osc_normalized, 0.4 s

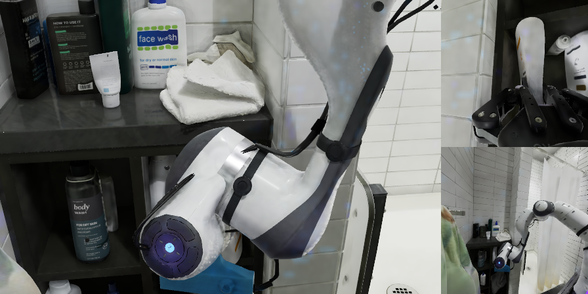R 596 259 115, 76 -43 -48, 49 87 -1, 24. Camera -39 474 599, 84 -28 -47, -31 -95 0

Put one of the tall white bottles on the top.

[-0.001, 0.000, 0.001, -0.004, -0.003, 0.002, 1.00]
